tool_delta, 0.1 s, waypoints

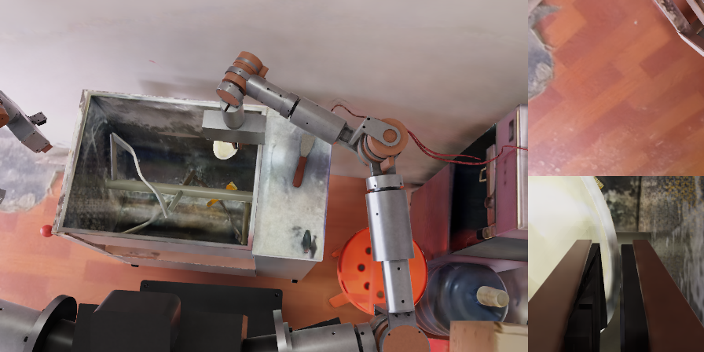R -66 1189 439, 1 100 0, 99 -1 -10, 5. L -603 1235 472, 0 100 0, 68 0 -73, 72. Camera 1265, 0 96 28, 100 0 0

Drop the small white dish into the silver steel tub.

R498498508501499499495 L500500500500500500500
